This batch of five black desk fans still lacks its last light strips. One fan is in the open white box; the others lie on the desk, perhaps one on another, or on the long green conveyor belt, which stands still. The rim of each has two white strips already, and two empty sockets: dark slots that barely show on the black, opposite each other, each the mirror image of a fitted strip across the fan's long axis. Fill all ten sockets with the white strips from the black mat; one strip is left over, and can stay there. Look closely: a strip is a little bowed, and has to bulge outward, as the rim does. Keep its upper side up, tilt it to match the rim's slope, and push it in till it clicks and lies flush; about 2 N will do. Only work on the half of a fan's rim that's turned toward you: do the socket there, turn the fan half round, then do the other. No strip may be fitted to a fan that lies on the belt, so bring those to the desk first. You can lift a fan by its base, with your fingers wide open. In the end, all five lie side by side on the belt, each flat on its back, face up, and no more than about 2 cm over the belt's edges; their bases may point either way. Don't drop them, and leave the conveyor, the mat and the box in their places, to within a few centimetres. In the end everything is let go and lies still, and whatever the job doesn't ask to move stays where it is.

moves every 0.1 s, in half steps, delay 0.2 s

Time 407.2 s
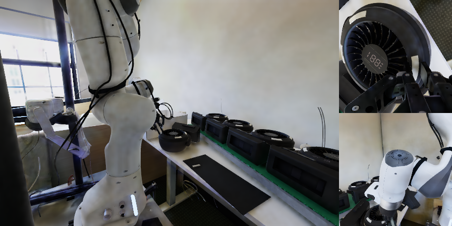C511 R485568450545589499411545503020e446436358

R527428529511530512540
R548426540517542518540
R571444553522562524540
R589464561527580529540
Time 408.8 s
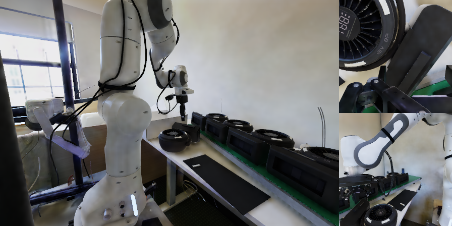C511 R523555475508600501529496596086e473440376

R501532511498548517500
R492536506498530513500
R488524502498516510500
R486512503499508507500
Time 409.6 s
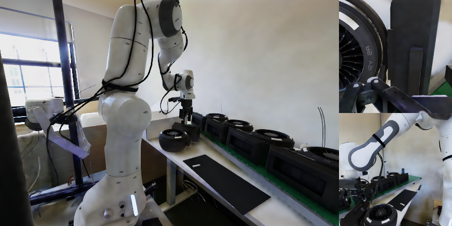C511 R526562477502600500559499581086e479443380

R488498502
R489498501
R493498499
R496498497
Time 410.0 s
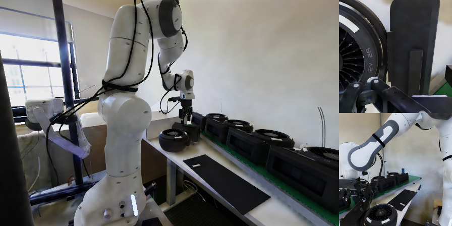C511 R525562478500600501560499580086e479443380

R500498496
R500498496
R500498496
R500498496
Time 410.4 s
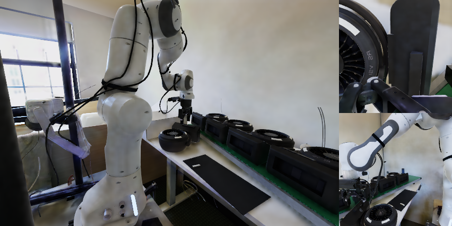C511 R525562478500600500560500580086e479443381

R498498496
R499498498
R499496498
hold
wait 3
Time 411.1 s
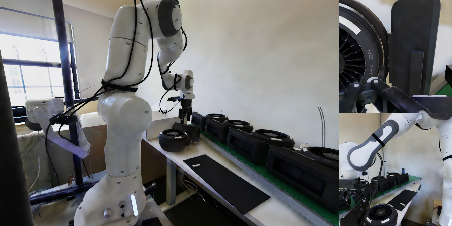C511 R525561478500600500559500581086e479443381

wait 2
R501514497
R501526497
R501542497
R504556498
R505560502
R506558503
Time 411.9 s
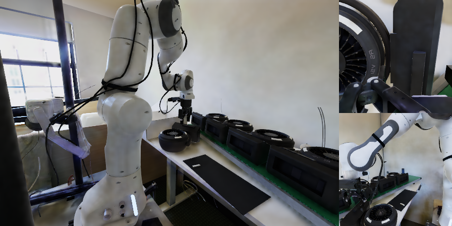C511 R524564477499600499559501581086e480443381

R506550503
R507542505
R507534505
R507532505
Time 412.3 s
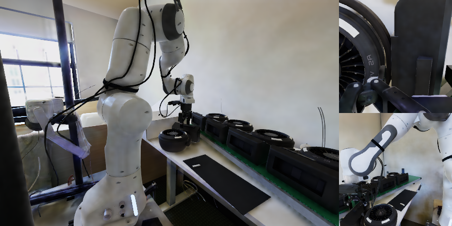C511 R524569477497600499559502581086e482445383

R506528503
R506528503
R508524502
R508520502
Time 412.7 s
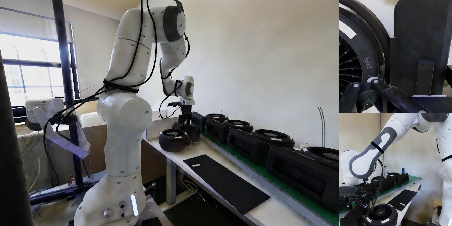C511 R524571477497600499559502581086e483445384

R508518502
R506516503
R506516503
R504516503
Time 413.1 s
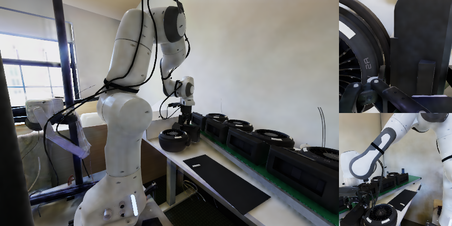C511 R525572477498600500558501581086e483446384

R501512502
R500506500
hold
hold
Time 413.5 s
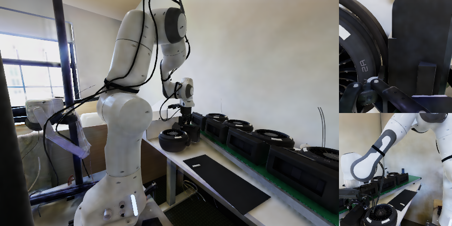C511 R525574477500600500559500581086e484446385

hold
hold
hold
hold
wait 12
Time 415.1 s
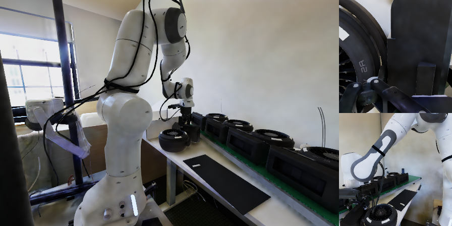C511 R525574477500600500559500581086e484446385

R499500498498502501479
R499500498498502501479
R499500498498502501483
R500500500498500501487
R500500500498500501487
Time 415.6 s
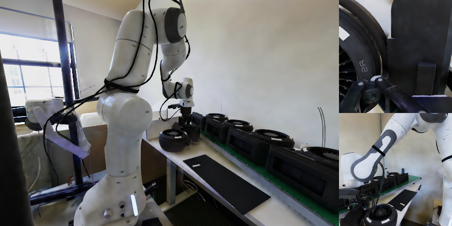C511 R525574477500600500559500580078e484446385

R500500500498500501487
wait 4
R501486502
R502474504500500500490
R504450507
R506428511503500496490
R505400513505500497490
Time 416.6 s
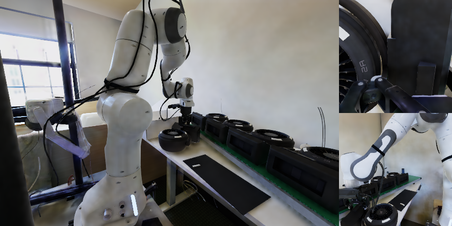C511 R525574476499600498560502580078e483445384

R500380513505500497490
R495346512506500499490
R492320511507498501490
R494304506509492500490
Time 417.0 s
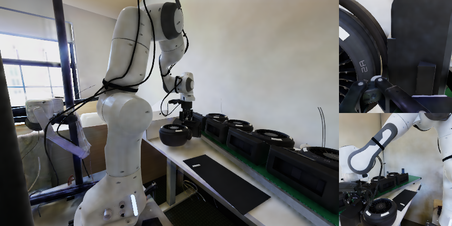C511 R527561476501600497561502579078e479443380

R499298498510488502490
R517322468507476501490
R537346442507464501490
R563396405505448502490
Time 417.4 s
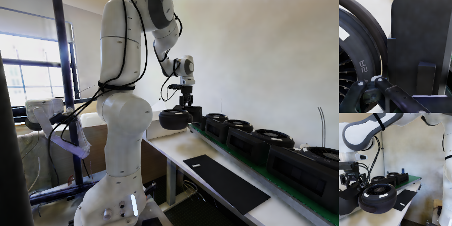C511 R526534475502600498559501581078e470439373

R578434379505436502490
R584466360505428502490
R581484346505424502490
R574492341504422500490
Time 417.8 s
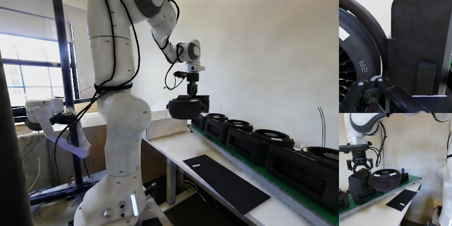C511 R537521458502600497535502594078e464436365

R568492339506422499490
R565490341507424496490
R565488341507424496490
R566488340508426494490
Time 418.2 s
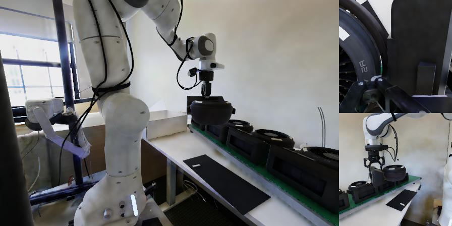C511 R549521433500600497498503600078e459435357

R571488340507426492490
R573488336504428491490
R576488337503428489490
R578488336502428487490
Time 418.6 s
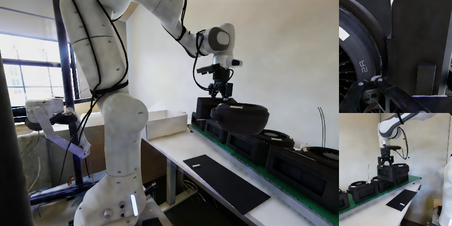C511 R558521407498600499464500593078e456435351

R581486337502428487490
R582486336501430486490
R584484335501430486490
R590482337501432486490
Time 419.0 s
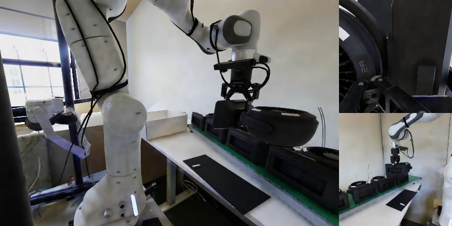C511 R567522380498600500436499577078e455435347

R596480335500432487490
R605478335499434485490
R613480333497434486490
R618482330495434487490
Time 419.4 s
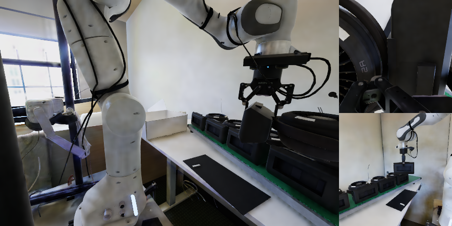C511 R574522355499600502415498553078e458436344

R620482329495434487490
R623482332495436487490
R627480335498438488490
R627480339496438488490
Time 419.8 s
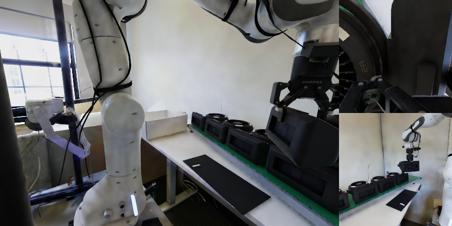C511 R584522329500600502403499524078e468436345

R625480340494440489490
R623484348494442492490
R620486355494446492490
R619518384494454492490
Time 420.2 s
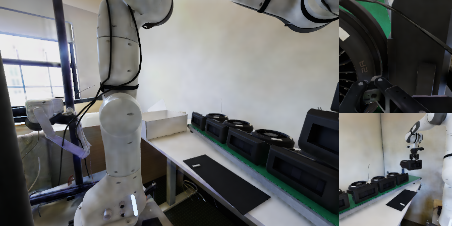C511 R596521306501600502400501497078e484440348

R621550408496464493490
R618590446496474493490
R616618472499482494490
R613632487498488492490
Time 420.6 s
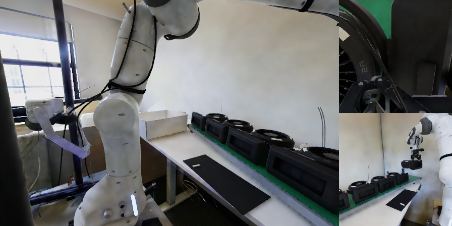C511 R607527292500600502402501479078e501448348

R610636489497492490490
R592604485498494488490
R573570479500496487490
R556538477500496487490
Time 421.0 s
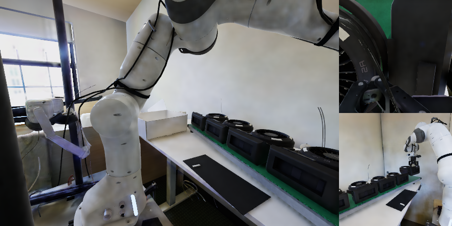C511 R617550294497600500403497476078e513457348

R544518476501496486490
R541508478501496486490
R537508480502496487490
R535510481502496487490
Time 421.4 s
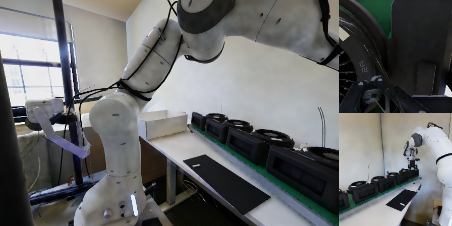C511 R618557294496600500403496476078e518461348

R535512481502496487490
R532514483502496487490
R530516484501496488490
R526522486501496488490
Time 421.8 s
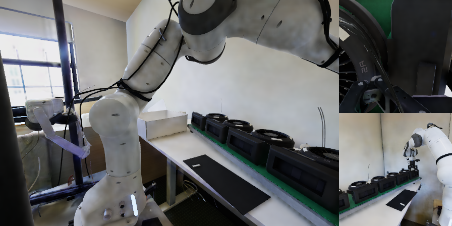C511 R618559294495600500403495476078e519462348

R523528488502496490490
R521528489502496490490
R520526487502496490490
R520526487502496490490
R520526487502496490490
R521526489502496490490
R521526489502496490490
R519524490500498491490
R513518491499500494490
R509510495
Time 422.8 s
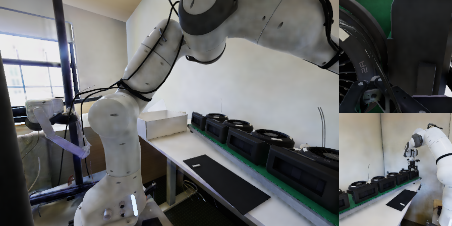C511 R620561293498600501403499474078e519462347

R505508497
R505508497
R504508498499500498514
R500508500499500498508
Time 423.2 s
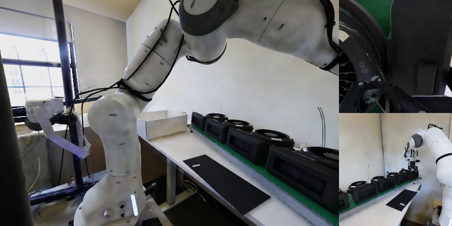C511 R620561292499600501403499474078e519462346

R500496500499500498508
R497480499
R496450500
R492424502
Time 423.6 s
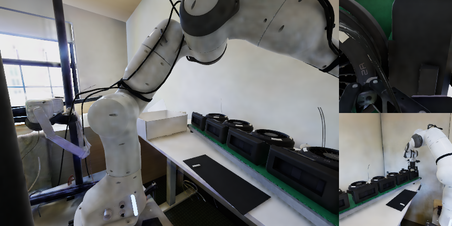C511 R621562292500600500403500474086e519462346

R471396509
R448378517
R410374527
R378380540500504504500
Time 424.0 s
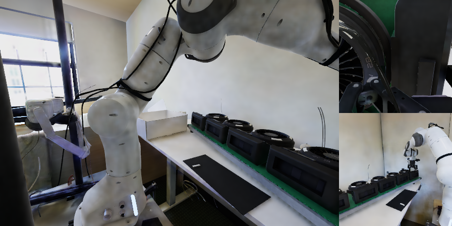C511 R621554293502600500404502473086e515458347

R351394552501504506500
R336404563501504506500
R344420561502504504500
R355432555
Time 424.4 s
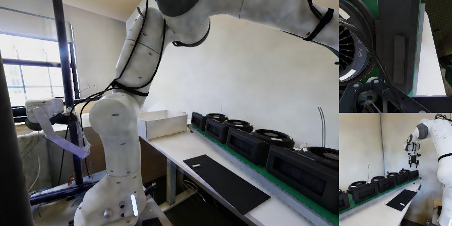C511 R608538297501600499404501473086e501448347

R390456541
R423476525
R448492514502504504500
R465500507498504505500
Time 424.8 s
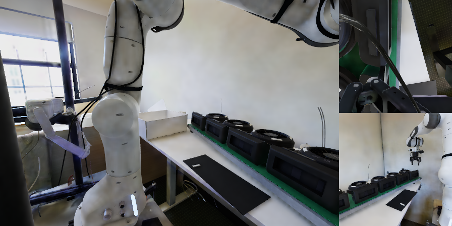C511 R594529303502600501404502473086e486440347

R472500503498504505500
R476496502497504504500
R480492501
R485490501
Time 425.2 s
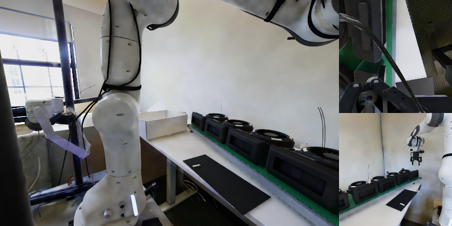C511 R592530303500600500404501473086e482439347

R489492501
R494496501
hold
hold
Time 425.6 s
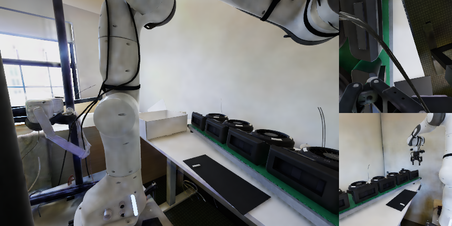C511 R590529304500600500403501474086e481438347

hold
hold
hold
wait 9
R504498498
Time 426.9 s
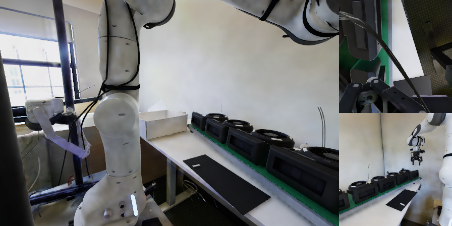C511 R590529304500600500403500474086e480438347

R504498498
R504498498
R504498498
hold
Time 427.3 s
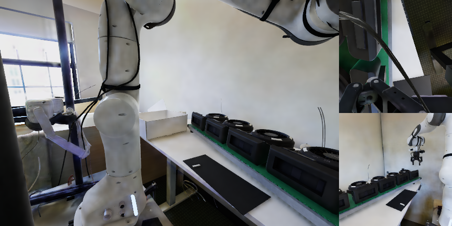C511 R590529304500600500403500474086e480438347

hold
hold
hold
hold
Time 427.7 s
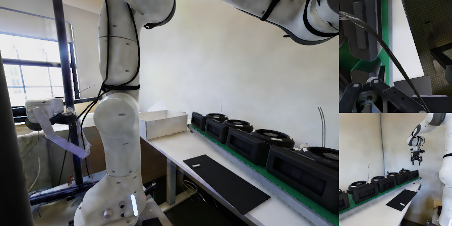C511 R590529304500600500403500474086e481438347

hold
hold
hold
hold
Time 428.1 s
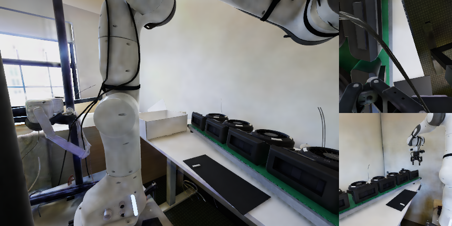C511 R590529304500600500403500474086e481438347

done
